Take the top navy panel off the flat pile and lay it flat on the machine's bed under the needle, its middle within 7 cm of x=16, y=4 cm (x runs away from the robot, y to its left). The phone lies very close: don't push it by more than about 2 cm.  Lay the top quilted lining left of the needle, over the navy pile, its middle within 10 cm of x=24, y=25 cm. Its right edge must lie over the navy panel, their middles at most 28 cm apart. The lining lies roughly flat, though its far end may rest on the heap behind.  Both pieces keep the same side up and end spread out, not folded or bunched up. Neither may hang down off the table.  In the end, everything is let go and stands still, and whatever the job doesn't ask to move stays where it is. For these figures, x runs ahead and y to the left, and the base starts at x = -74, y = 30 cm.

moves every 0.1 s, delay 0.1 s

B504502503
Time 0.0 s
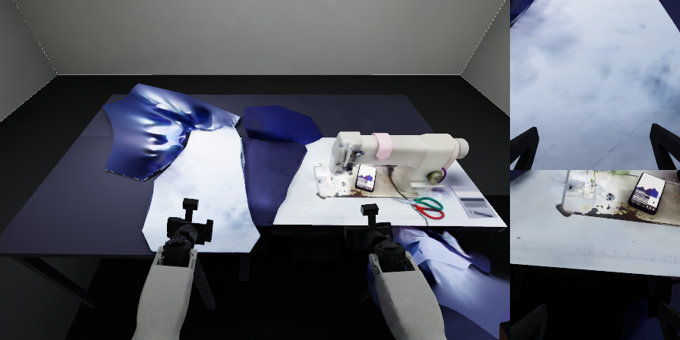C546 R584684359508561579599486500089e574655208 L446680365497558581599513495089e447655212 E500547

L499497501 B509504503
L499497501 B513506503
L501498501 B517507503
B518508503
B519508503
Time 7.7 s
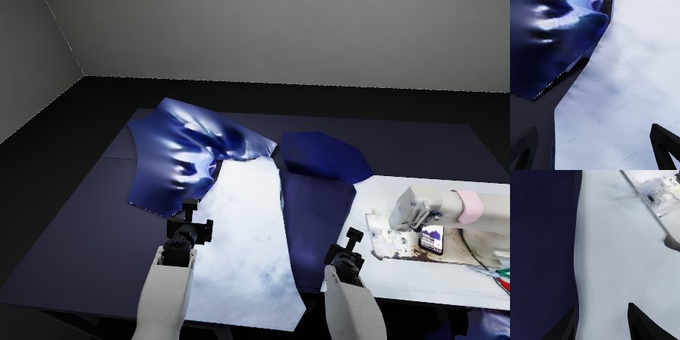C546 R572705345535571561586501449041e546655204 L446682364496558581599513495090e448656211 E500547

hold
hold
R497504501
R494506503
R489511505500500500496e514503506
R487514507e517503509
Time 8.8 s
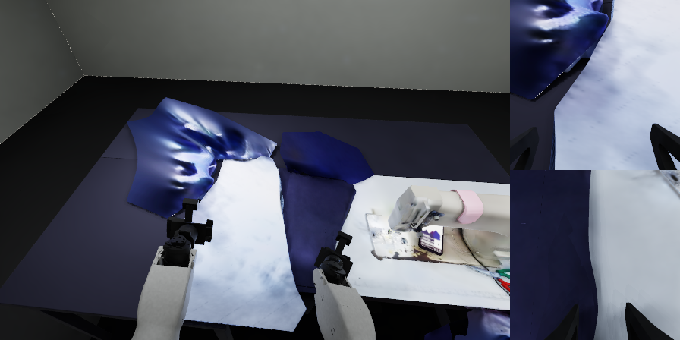C546 R567713347537570561585500448037e550655207 L446682364496558581599513495090e448656211 E500547

R499510501
R500508499498499501463
R500507498498500501463
R502506497498501500478
R503506496498501500492
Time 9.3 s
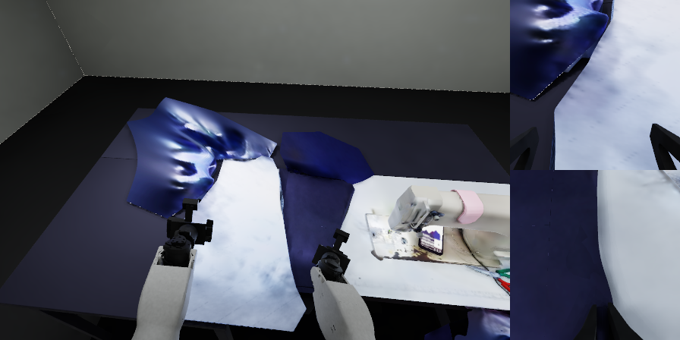C546 R565713350535569563586502450009e553656209 L446682364496558581599513495090e448656211 E500547

R503506496498500500492
R503505497498500500492
R502504497
R501504497
R501503498
R501503498
R501503498
R501502498
R501502498
R501502498
R501502498
R500502498
R500502498
R500502498
R501502499
R500502499
R500502499
R506500498
R512499497
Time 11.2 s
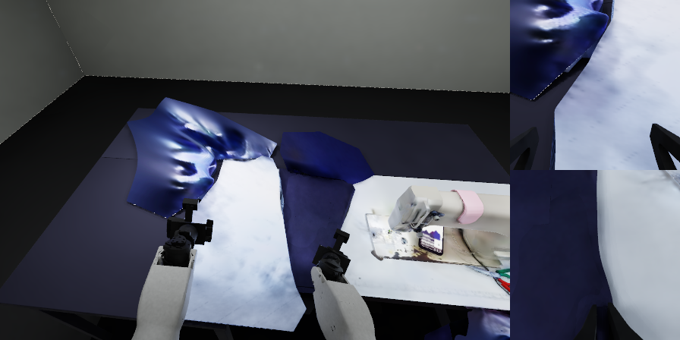C546 R566714349535570562586501450009e554656209 L446682364496558581599513495090e448656211 E500547

R527497494500498500492
R540497492501497500492e534502487
R551498490501497499492e541502486
R554499492501497498492
R551500493502497499492
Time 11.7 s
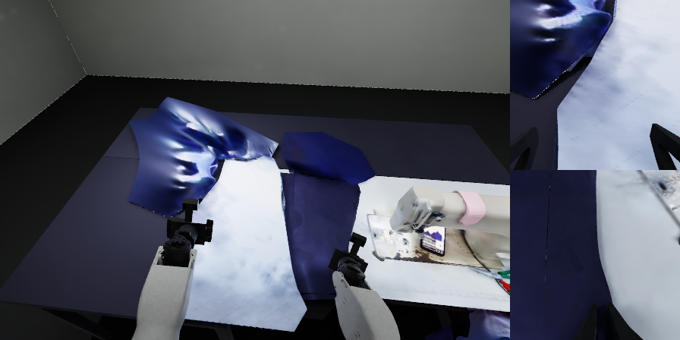C546 R580714346531571563588503453009e565656205 L446682364496558581599513495090e448656211 E500547

R546500493502496500492
R546500492501496499492
R547500492501496499492
R543499494502496500492
R543499493501496500492
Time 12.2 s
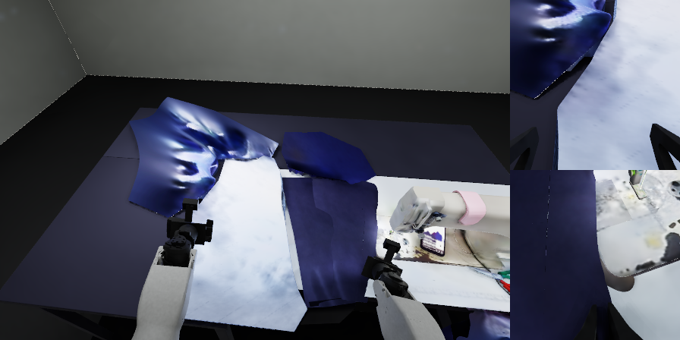C546 R604715341527570566591504458009e581655200 L446682364496558581599513495090e448656211 E500547

R540499494501496500492
R538498495501496500492
R532498496501497499492
R526498496501497499492
R518498498502497500492
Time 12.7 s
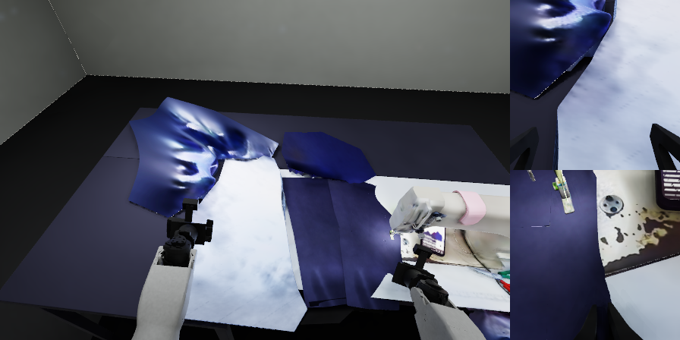C546 R625716337524571567592504462009e595652197 L446682364496558581599513495090e448656211 E500547

R513497500502497501492
R506497502502497500492
R502497503e500500500
R497497503e496501500
R494497504
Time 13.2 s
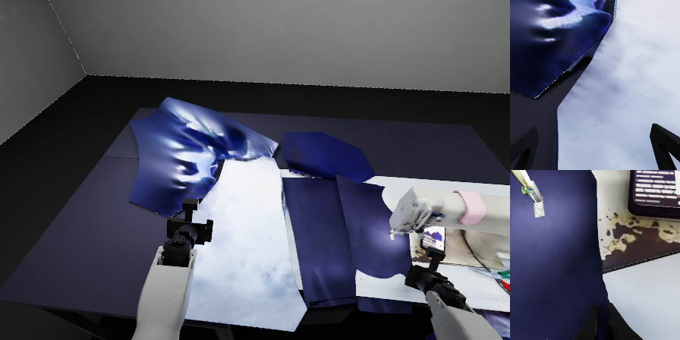C546 R632716335522570568593505464009e600650195 L446682364496558581599513495090e448656211 E500547

R491497505
R491497505
R490497505
R490496505
R491496505
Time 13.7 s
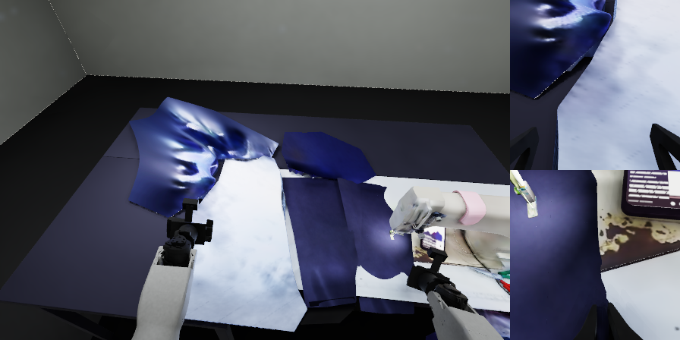C546 R633716335523570567593505463009e600650195 L446682364496558581599513495090e448656211 E500547

R493497505
R496498504
R498498503
R499498502
R500498501
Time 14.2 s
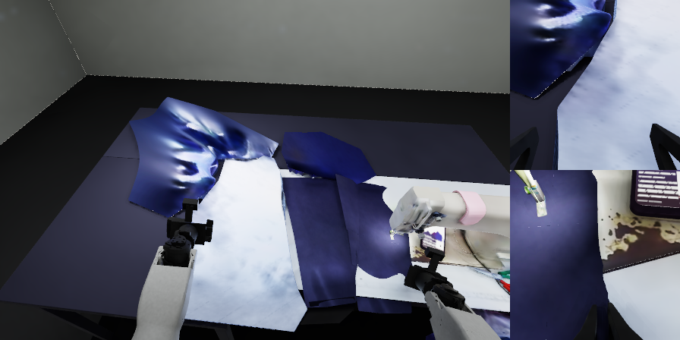C546 R631716336522570568593505465009e599650195 L446682364496558581599513495090e448656211 E500547

R500498501
R500498501
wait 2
R501498501500500500516
R501497500500500500516
R499491499500500500514
R497485499
R481473501500498500500
R467465502500497499500
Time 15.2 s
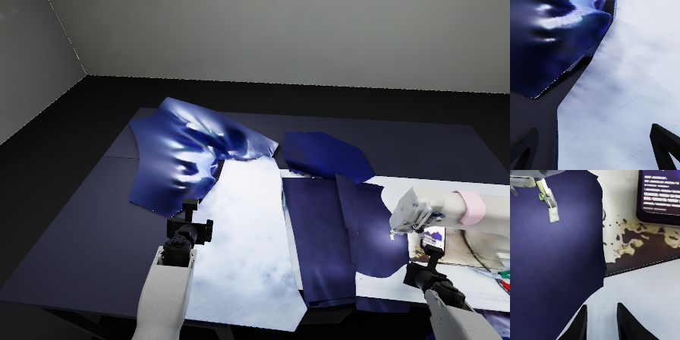C546 R628712336521570568594505466024e598651194 L446682364496558581599513495090e448656211 E500547

R450470507500495499509
R437482510500494500509
R434493512499494500509
R438495515500494499505
R441495520501494498506
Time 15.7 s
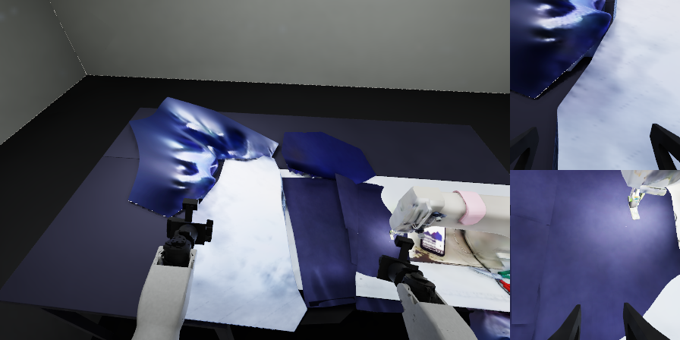C546 R601704339515571568597503475035e591653194 L446682364496558581599513495090e448656211 E500547

R442495522501494498500
R445503523500494499500
R446510524500494499500
R462518519500496499500
R474522515500497499500
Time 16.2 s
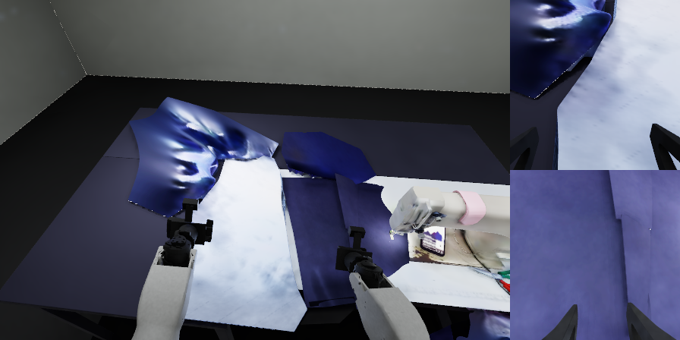C546 R571707348509571570599501487039e582655203 L446682364496558581599513495090e448656211 E500547

R490519509
R500515504
R504510503
R503507503
R504507502
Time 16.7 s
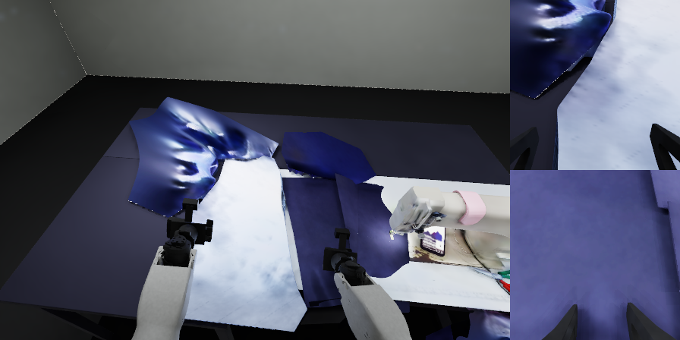C546 R566714351507571570599501489039e579656208 L446682364496558581599513495090e448656211 E500547

R504508500
R504507499
R505506499
R504505498
R504505498
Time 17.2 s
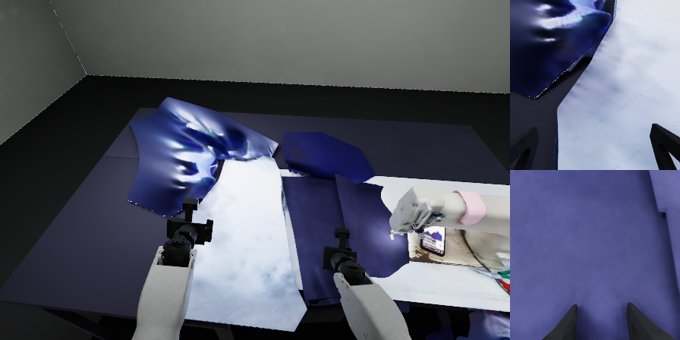C546 R566715353507570571599501489039e579656209 L446682364496558581599513495090e448656211 E500547

R504505498
R504505498
R504505498
R503504498
R502502499
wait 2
R497500498500501500500
R492500497500502500500
R486500498500504500500
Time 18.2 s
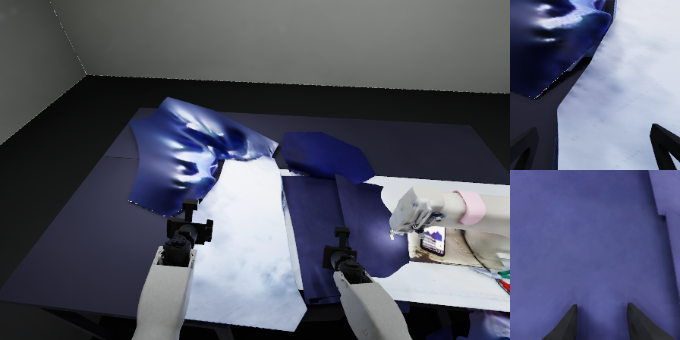C546 R566715353508570571599501488040e578656210 L446682364496558581599513495090e448656211 E500547

R479499499500505501500
R473499501500505502500
R468499504500504503500
R470500505500502503500
R474500504501501503500
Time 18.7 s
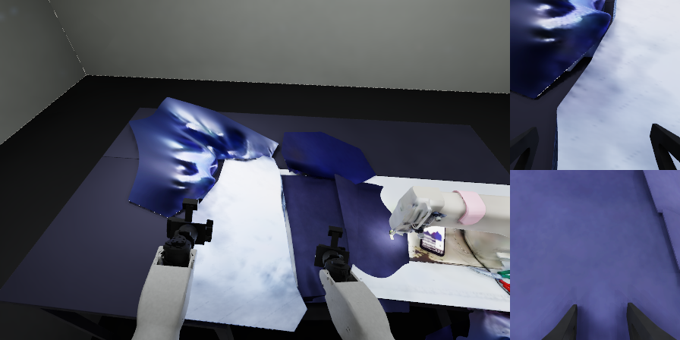C546 R561715354518570569597497477040e569656211 L446682364496558581599513495090e448656211 E500547

R483500502501500503500
R490500501
R492499501500499503500
R492499500
R492500500
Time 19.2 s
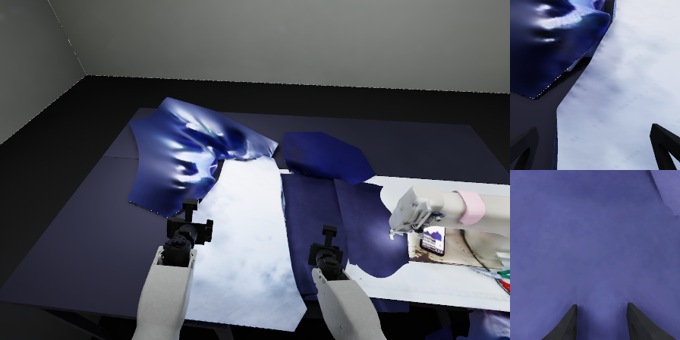C546 R558715355519569570597498476040e565656212 L446682364496558581599513495090e448656211 E500547

R493500500
R495499500
R497499500
R498500500
hold
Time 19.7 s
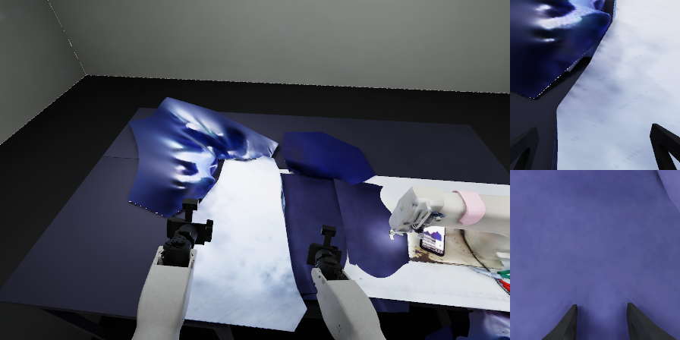C546 R556715355517570570597500476040e565656212 L446682364496558581599513495090e448656211 E500547

hold
R497498501501499505500
R495497501502499509500
R494496502503501514500
R495496504504502516500
R490496505504501517500
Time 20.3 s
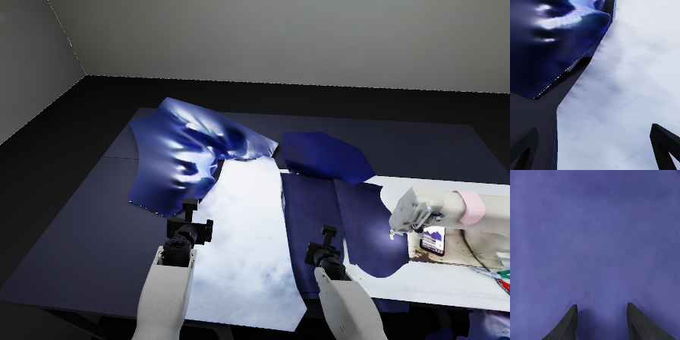C546 R552714355505570572596516478040e565657211 L446682364496558581599513495090e448656211 E500547

R488496506504501514500
R490497505503501509500
R493499504502502506500e501500502
R497499504501501502500e505500503
R501499504
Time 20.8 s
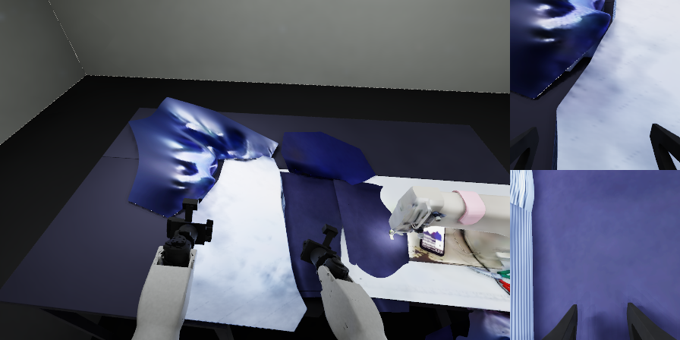C546 R545713357491565575591537479040e563656211 L446682364496558581599513495090e448656211 E500547

R505500503
R507500502
R507500502
R507499502
R507499502
R506499502
R506499501
R505500501
R504500501
R503500501
R503500500
R503500500
R502500500
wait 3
R499500501501501501500
R497500502501501502500
R491501503501500504500
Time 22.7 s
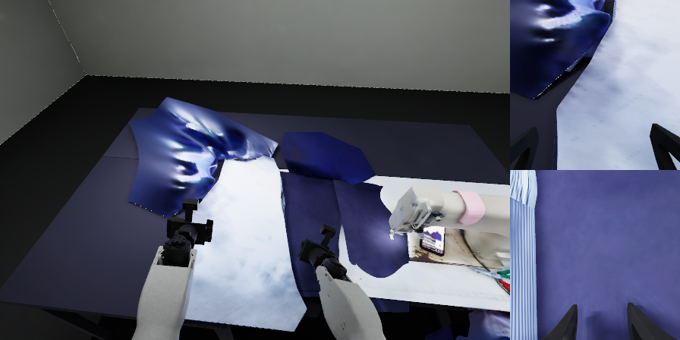C546 R544713358491565575591536479040e563656211 L446682364496558581599513495090e448656211 E500547

R486502504500500505500
R483502503500499505500
R479502503500499505500e499500506
R481502502500499504500e502500505
R482502501500497502500
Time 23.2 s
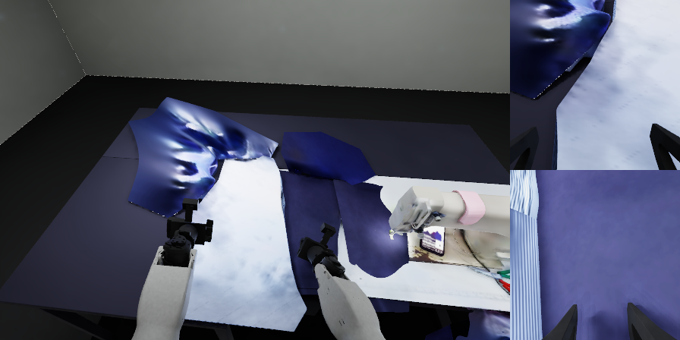C546 R543713360490564577588541477040e562656213 L446682364496558581599513495090e448656211 E500547

R488502499
R490501499
R490501498
R490501498
R490501498
R490501498
R492500499
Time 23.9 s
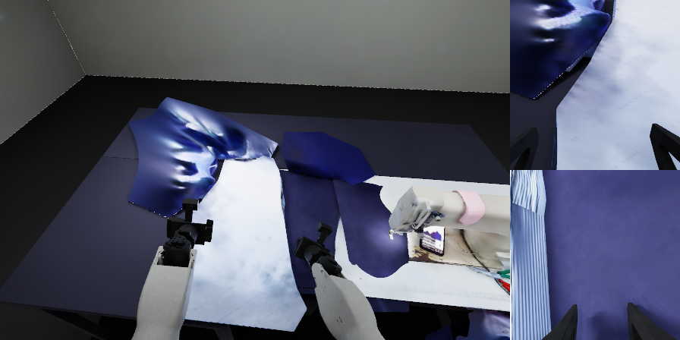C546 R540713361489563577589541479040e563656214 L446682364496558581599513495090e448656211 E500547

R495501499
R497500499
R498501499
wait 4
R501495503
R503491506
R503482508500500498500
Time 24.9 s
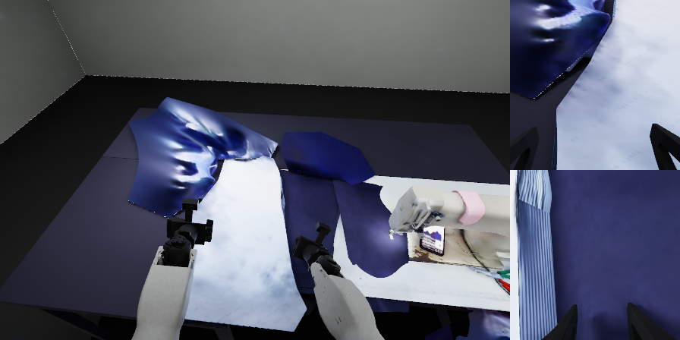C546 R539713361487564576588542480040e563656215 L446682364496558581599513495090e448656211 E500547

R503473510500499495500
R496462521500496489500
R488451535501493485500
R479455547502492482500e501492552
R475463554503492481500e498488561
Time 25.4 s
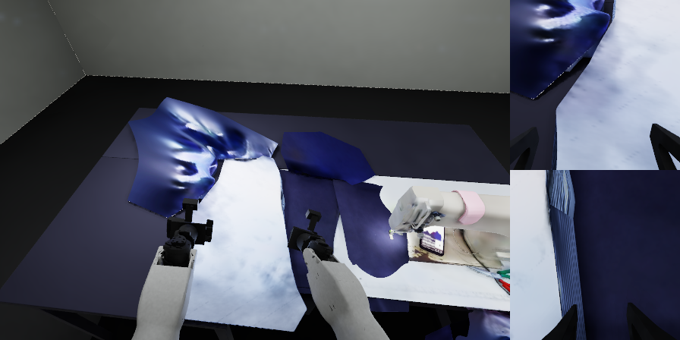C546 R533703366490569571595528486040e562655222 L446682364496558581599513495090e448656211 E500547

R475480549501492481500
R478488545500493482500e490483556
R484490535501496488500
R487490525502497493500
R495490514502499497500
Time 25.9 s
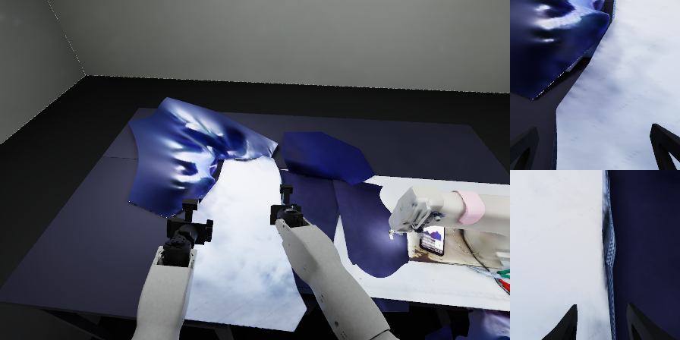C546 R521697385499571570600503499040e561650245 L446682364496558581599513495090e448656211 E500547

R502494507
R505499502
R505498502
R504497502
R504497502
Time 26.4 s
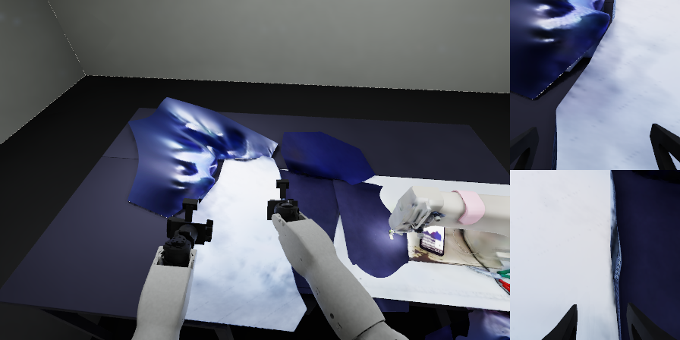C546 R520695387499571570600502500040e559648248 L446682364496558581599513495090e448656211 E500547

R503498502
R502498501
R502499501
hold
R501503502
R501507503
R500513504
R499517505
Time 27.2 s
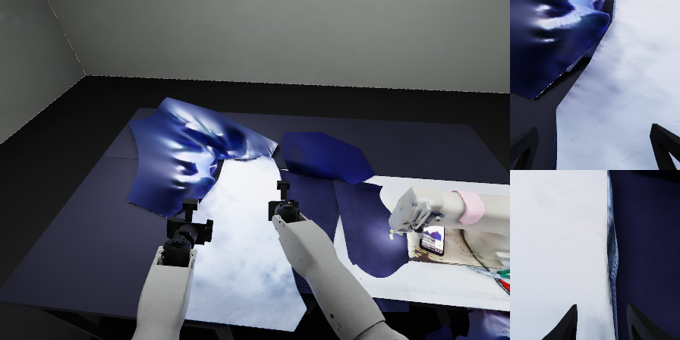C546 R521697387500571570600501499040e559648248 L446682364496558581599513495090e448656211 E500547

R498517504
R497513505
R497510504e504497508
R497508503e504497508
R497506502
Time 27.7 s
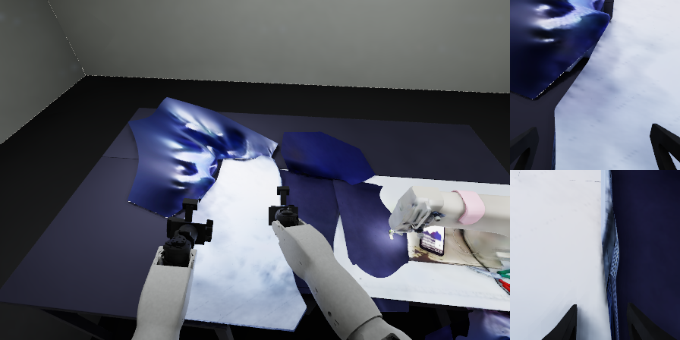C546 R521705388500570571600500499040e559647250 L446682364496558581599513495090e448656211 E500547

R502505501
R502504500500501500460
R502504500500501500460
R502503500499500499476
R500503499499500500492
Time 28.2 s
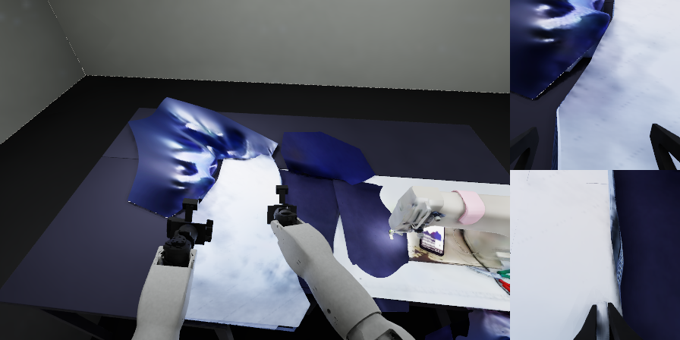C546 R520705390500569572600500499009e560647251 L446682364496558581599513495090e448656211 E500547

R500502499499500500492
R500502499499500500492
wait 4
R502495500
R504489501500500499492
R515476503500500497492
R526465506501500495492
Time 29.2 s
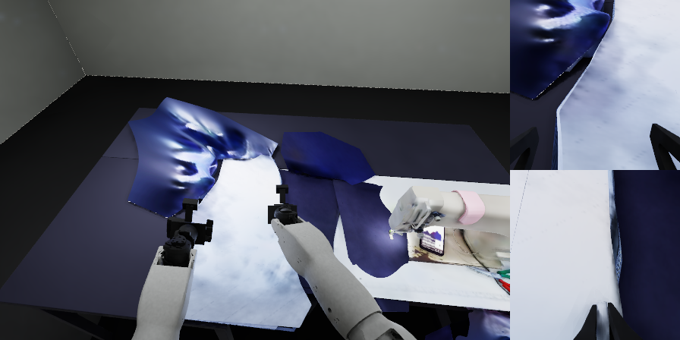C546 R521703389501571570600499500009e561647252 L446682364496558581599513495090e448656211 E500547

R543460511502500493492
R555464514502501491492
R565475515502501489492
R567484515502500489492
R567487517503500489492
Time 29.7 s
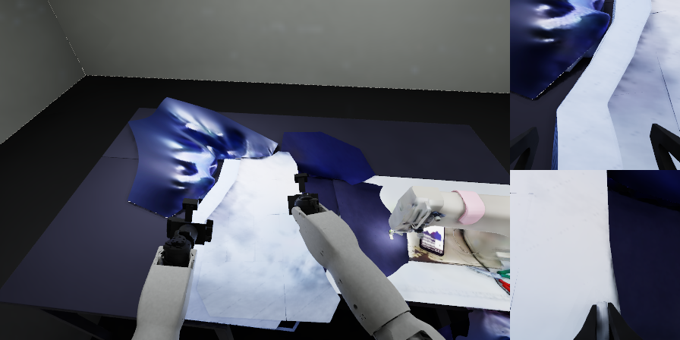C546 R543692391510572569599486500009e574646252 L446682364496558581599513495090e448656211 E500547

R568490517503500489492
R566495517502500489492
R565499516502500490492
R565503516502500490492
R565504516502500490492
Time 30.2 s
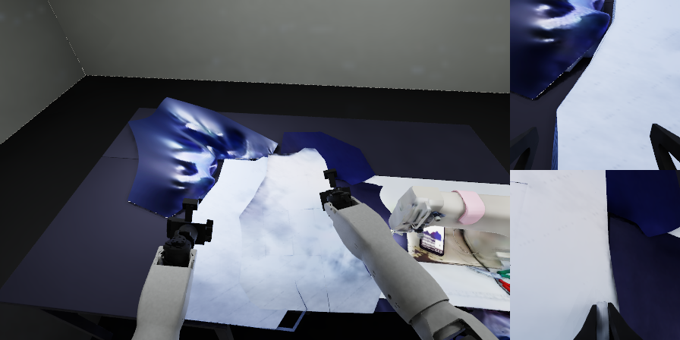C546 R575693397522569569595469501009e590642256 L446682364496558581599513495090e448656211 E500547

R563510516502500491492
R561514516502500492492
R550523513502500494492
R541528512502500495492
R526527509501500497492
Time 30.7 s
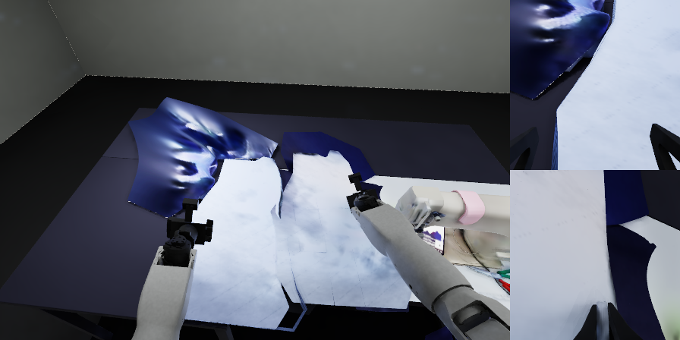C546 R605704402531565570590457500009e599636261 L446682364496558581599513495090e448656211 E500547

R513524508
R500514509
R494506509
R493501506
R493499504
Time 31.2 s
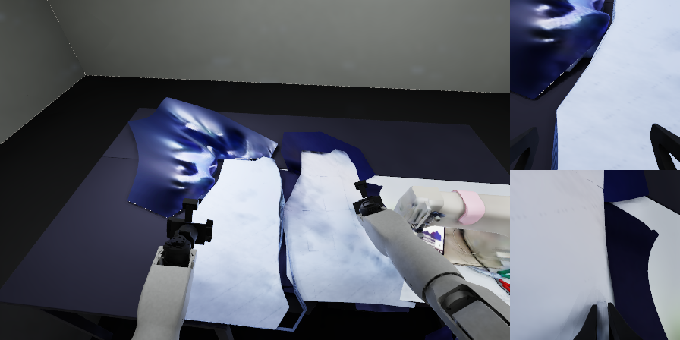C546 R612714404533564570589455499009e595633267 L446682364496558581599513495090e448656211 E500547

R494498503
R494498503
R494498503
R495498502
R495499501
R497500501
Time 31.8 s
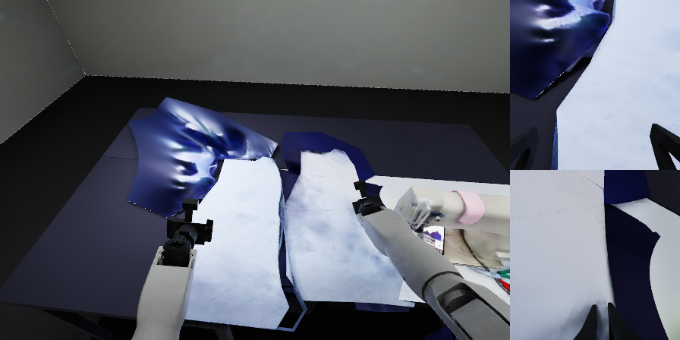C546 R612714404533564570589455499009e595633267 L446682364496558581599513495090e448656211 E500547

R498499501
hold
hold
hold
hold
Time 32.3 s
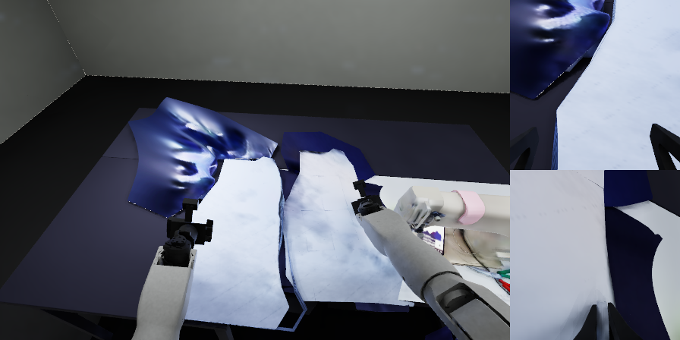C546 R611714404532564570589455500009e594633268 L446682364496558581599513495090e448656211 E500547

hold
R501498500501500500518
R501497500500500500518
R498492498500500500515
R496487497
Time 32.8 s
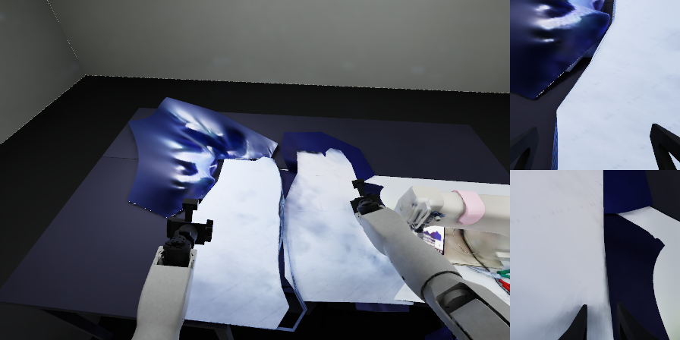C546 R609712405531563571590456500025e595634267 L446682364496558581599513495090e448656211 E500547

R488474490501500502500
R494481488
R490475484500501502500
R482470474499502506509
R469460469500500510509
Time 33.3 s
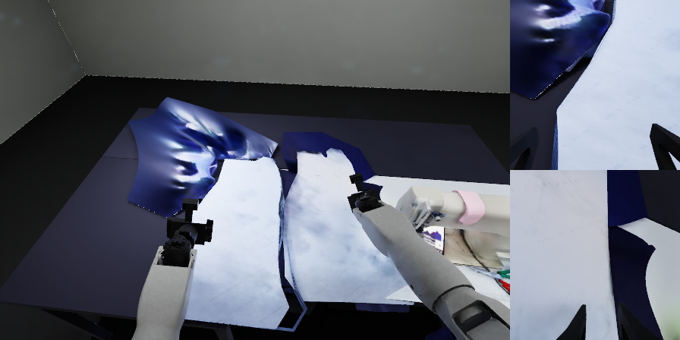C546 R602700401529564571591459500027e600637259 L446682364496558581599513495090e448656211 E500547

R470468467500499509513
R474476468500500508508
R484488475499501506506
R491493483499500504500
R498498492
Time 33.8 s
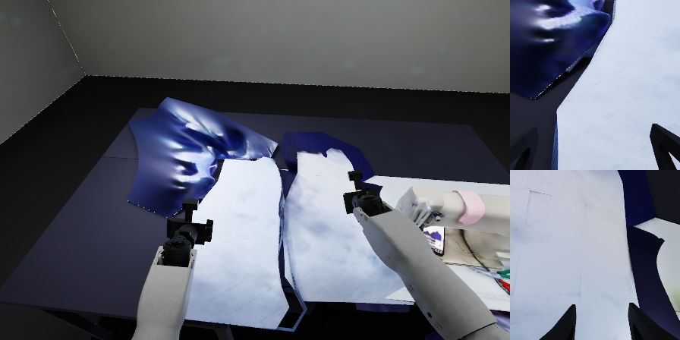C546 R588686389518567572596473501042e604642245 L446682364496558581599513495090e448656211 E500547

R502498497
R505499499
R505500499
R505500499
R505500499
R504501499
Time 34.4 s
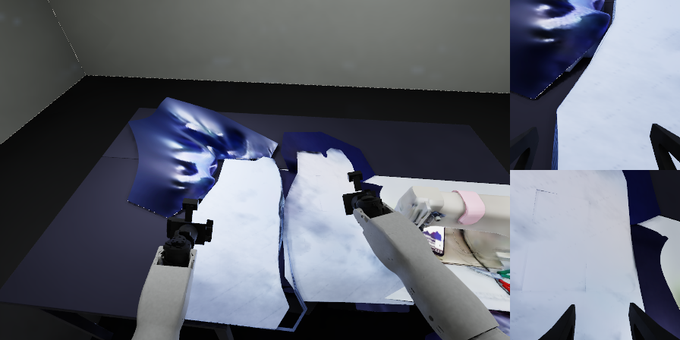C546 R587685388517568571597474501043e604643244 L446682364496558581599513495090e448656211 E500547

R502501500
hold
hold
hold
hold
